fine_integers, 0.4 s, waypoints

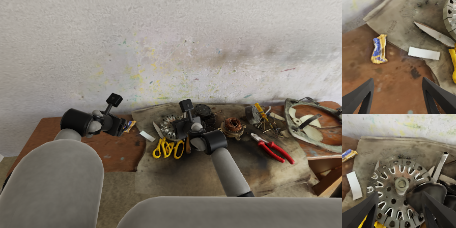R 540 40 113, 75 43 -51, 45 -89 -9, 54. L 510 280 134, 58 -27 -77, -43 -90 -1, 59. Base. Camera 63 61 655, 70 2 -72, 1 -100 -1
53971,4040,11286,-24409,-5162,-13545,5358,50999,28029,13357,27632,-6273,9933,5855,0,0,0

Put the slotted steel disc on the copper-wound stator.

55707,5063,10354,-24410,-5182,-13548,1420,50999,28030,13360,27635,-6276,9946,6020,-1,0,2
